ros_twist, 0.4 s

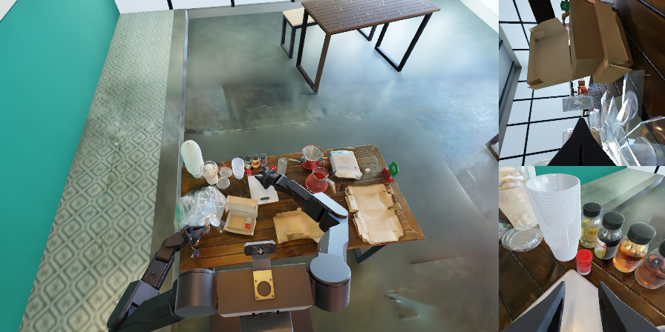R 622 -48 80, 63 65 -42, 72 -70 -1, 33. L 333 241 111, 50 -85 -18, -9 15 -98, 0. Camera -114 31 1298, 55 -2 -84, -8 -100 -2

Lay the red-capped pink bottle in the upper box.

right_twist: {linear: {x: 0.025, y: 0.016, z: -0.037}, angular: {x: -0.01, y: 0.01, z: 0.01}}
right_gripper: {position: 0.033}
left_twist: {linear: {x: 0.000, y: 0.000, z: 0.000}, angular: {x: 0.00, y: 0.00, z: 0.00}}
left_gripper: {position: 0.000}
